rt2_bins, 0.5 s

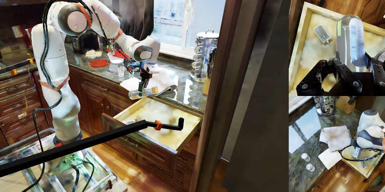R 478 -3 51, -15 13 -98, 88 46 -7, 52. Camera -223 -762 639, 59 62 -51, 73 -69 0

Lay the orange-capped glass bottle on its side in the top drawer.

0 126 109 42 181 145 100 223
